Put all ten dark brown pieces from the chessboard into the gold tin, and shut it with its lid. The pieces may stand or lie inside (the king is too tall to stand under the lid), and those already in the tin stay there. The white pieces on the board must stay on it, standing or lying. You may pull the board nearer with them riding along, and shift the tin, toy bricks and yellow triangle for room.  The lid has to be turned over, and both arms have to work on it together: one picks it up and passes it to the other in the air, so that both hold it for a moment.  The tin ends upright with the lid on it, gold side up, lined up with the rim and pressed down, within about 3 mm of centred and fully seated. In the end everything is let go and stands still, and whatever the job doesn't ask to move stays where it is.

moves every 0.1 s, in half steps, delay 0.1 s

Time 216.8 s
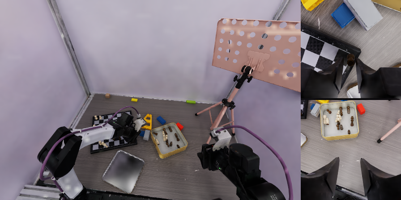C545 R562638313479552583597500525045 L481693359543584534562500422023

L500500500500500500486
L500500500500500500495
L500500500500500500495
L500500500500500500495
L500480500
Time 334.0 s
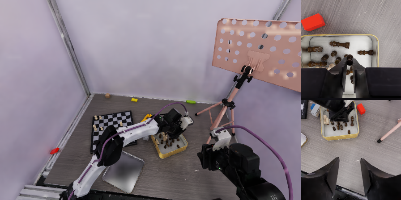C545 R562638313479552583597500525045 L548683359563575522535499406012

L517526494504500495490
L517520494504500495490
L515516493504500495490
L514516492
L512518490
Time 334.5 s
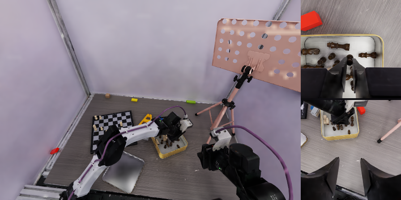C545 R562638313479552583597500525045 L549688359563574523534499406012

L512520490
L512518490
L512512490
L512508490
L510504489
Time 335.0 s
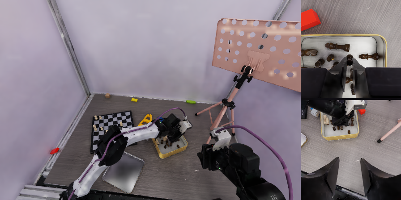C545 R562638313479552583597500525045 L549691359564574523534499406012

L510502489
L510502489
L509502488
L509502488
L505502491
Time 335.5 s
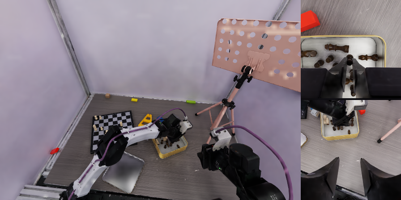C545 R562638313479552583597500525045 L550691358564573523534500406012

hold
L501498504
L497498508
L498498506
L499498504
